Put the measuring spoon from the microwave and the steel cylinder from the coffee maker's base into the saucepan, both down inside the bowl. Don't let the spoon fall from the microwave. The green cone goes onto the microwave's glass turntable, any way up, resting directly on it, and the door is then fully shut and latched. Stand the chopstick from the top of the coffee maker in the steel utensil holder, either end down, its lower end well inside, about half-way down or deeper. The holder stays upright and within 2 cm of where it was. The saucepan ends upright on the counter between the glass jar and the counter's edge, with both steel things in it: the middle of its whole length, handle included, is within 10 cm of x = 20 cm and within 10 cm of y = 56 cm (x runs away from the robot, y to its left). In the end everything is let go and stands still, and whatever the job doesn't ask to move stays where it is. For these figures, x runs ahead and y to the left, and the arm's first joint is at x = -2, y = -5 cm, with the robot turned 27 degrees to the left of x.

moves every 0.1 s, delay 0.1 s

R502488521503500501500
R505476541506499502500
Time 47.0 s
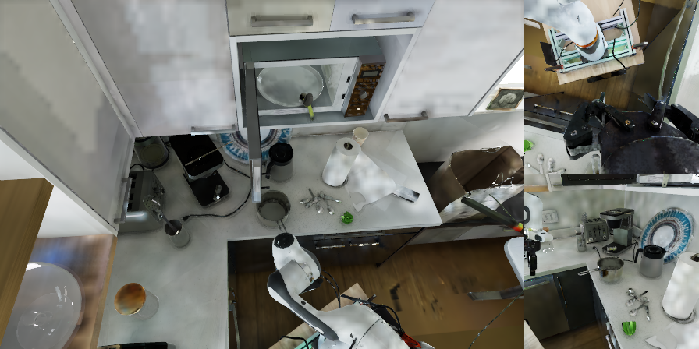C558 R531819306512595473405503470088e599733235

R507465561509498503500
R508457573510498504500
R508455578510498504500
R507456579509498503500
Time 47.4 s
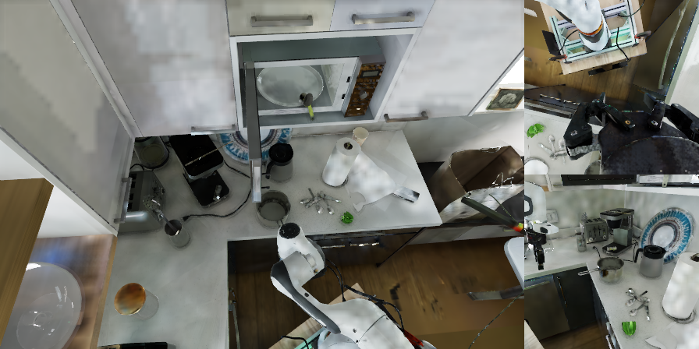C558 R533810320508598481405502469088e598732237

R507457579509497503500
R507457579509497502500
R507457579510497502500
R507456579510497502500
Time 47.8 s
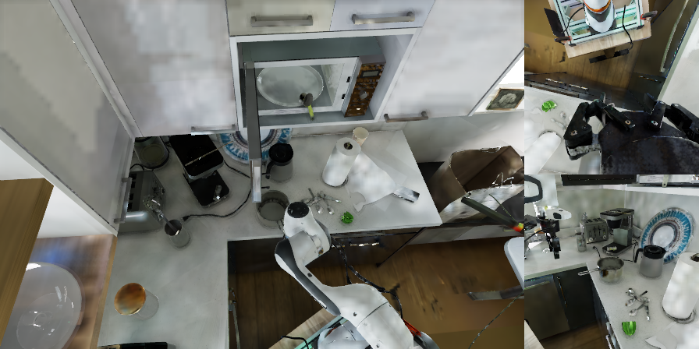C558 R535798341503599491405500468088e594729244

R507455579510497503500
R508455579510497503500
R509454580511497503500
R509454580512497502500
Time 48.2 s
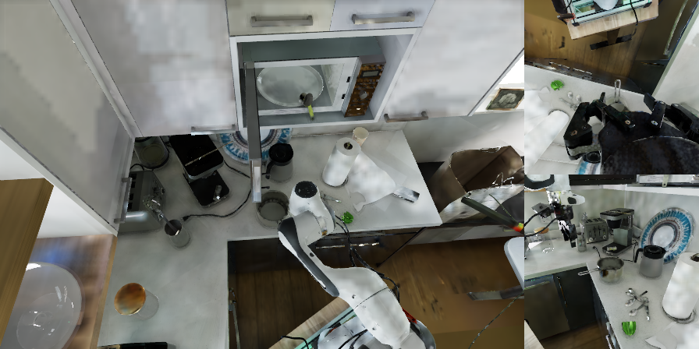C558 R536786361499600501406499467088e590727253

R510452579513496503500
R510451578513496503500
R511449577515496503500
R511448576516496504500
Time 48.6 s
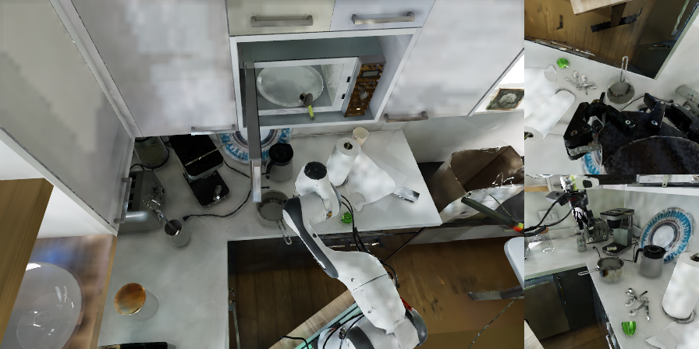C558 R539772384493599515407499464088e586727263

R511447574517496505500
R510446573517496506500
R510444571519496507500
R510443570520495508500
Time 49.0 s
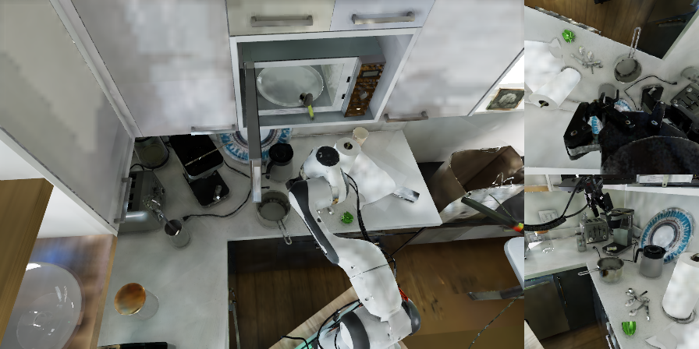C558 R541760401488595530407500462088e584727270

R510441568521495508500
R511440567522495508500
R511439565524495509500
R512438563525494509500
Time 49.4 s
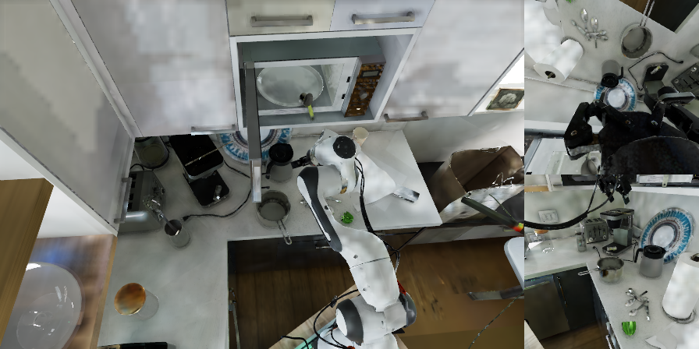C558 R544744419478585548409500459088e582728276

R513439561526494509500
R514438559526495509500
R514438558526495508500
R513438558526495508500
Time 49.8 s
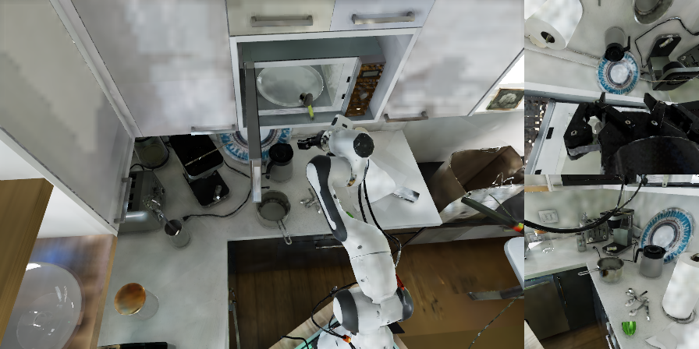C558 R548725437466565568411500455088e581729283

R513438559527495508500
R514438560527496508500
R511454545520497505500
R507470531513498502500
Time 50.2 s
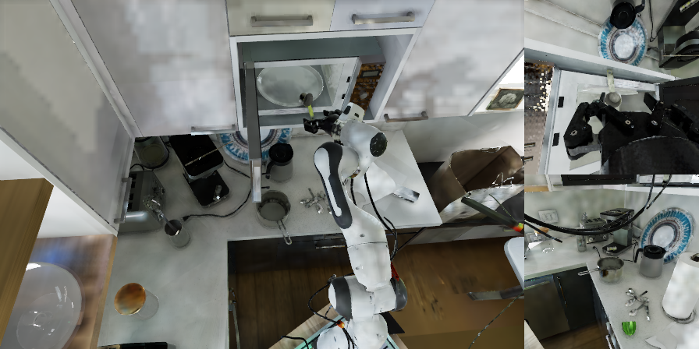C558 R551710451457544579412502452088e580731290

R502482518507499500500
R500486510505499499500
R500487507504499499500
R501489505504499499500
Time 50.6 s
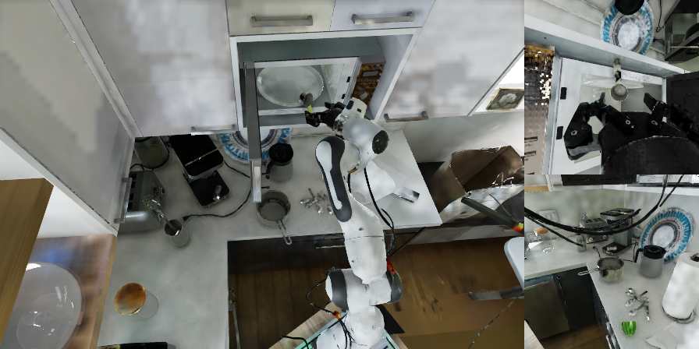C558 R551707454457540581413504451088e579733295

R502492505
R502496504
R501499503
hold
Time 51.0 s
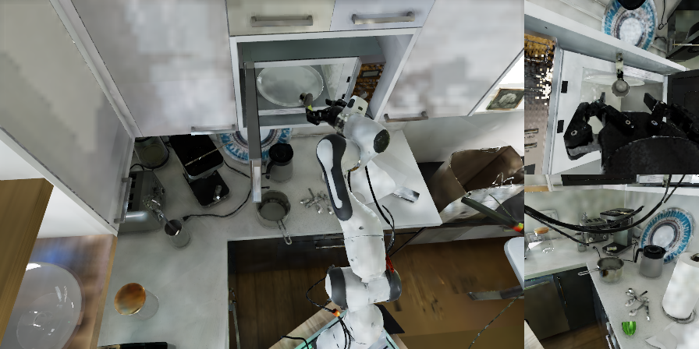C558 R552705455457539581413506451088e579734296

hold
hold
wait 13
R495504510499503501493
R490508519499505501493
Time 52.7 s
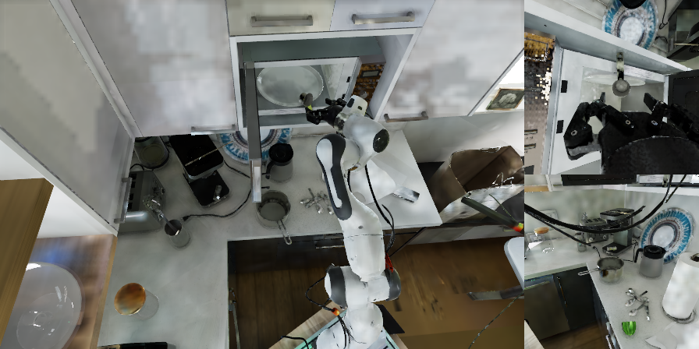C558 R552705456456538581413506451086e579734297

R488510526499506500495
R490510525499506499500
R490508527500505499500
R492506525500504499500
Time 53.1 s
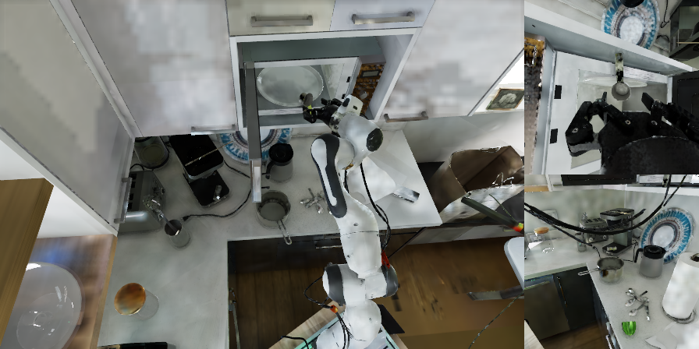C558 R549708460458539582412504453081e577736300

R493504523500503499500
R494503521500503499500
R495502520500503499500
R496502519500503499500
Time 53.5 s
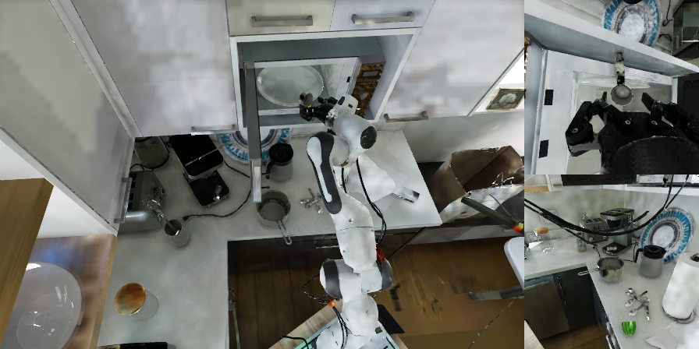C558 R547710464459539582412504454081e576738304

R497503518500503499500
R497503517
R498503516
R499502513
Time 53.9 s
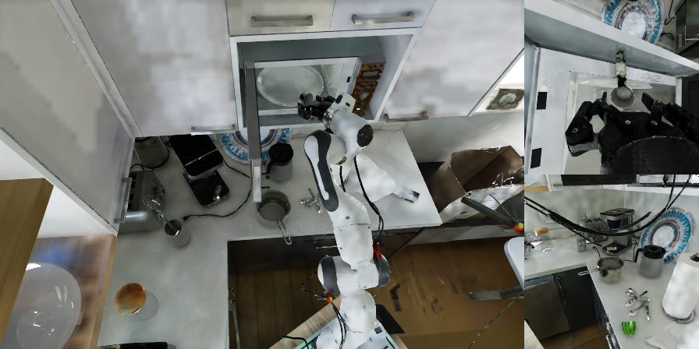C558 R545711467459538583411504454081e575740307

R499501510
R499500508
R500500507
R500500507
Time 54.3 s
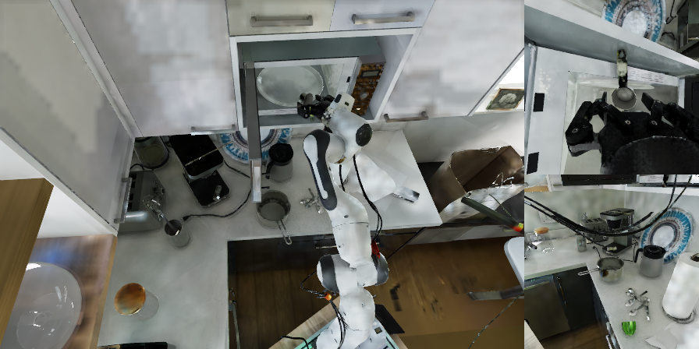C558 R545711468459538583411505454081e575741309

R500501507
R500502506
R500502504
R500501502
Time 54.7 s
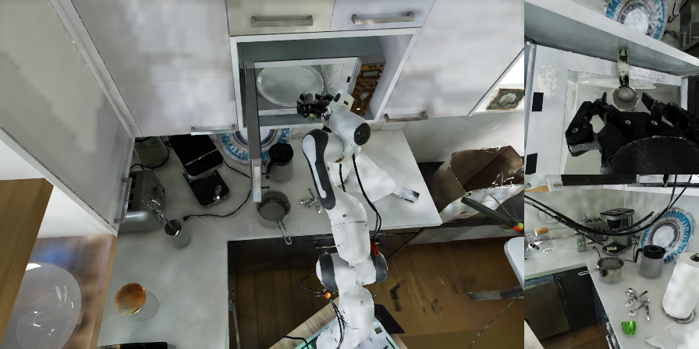C558 R545711470461538584410505456081e575742310

hold
R501499498
R501500498
R500500498
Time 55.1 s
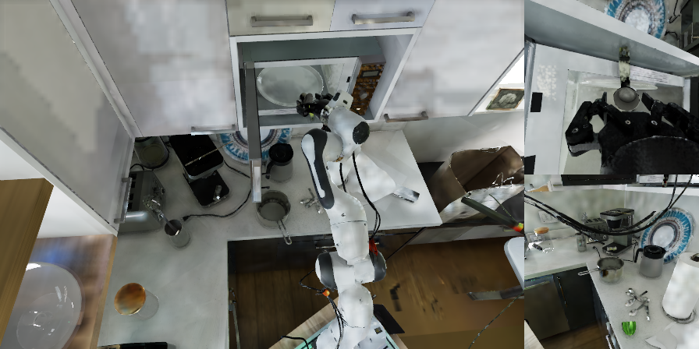C558 R545711470461539584410505456081e574743311

R499501498
R499501498
R499501498
R499501498
R499501498
R499501498
R499501498
R499501498
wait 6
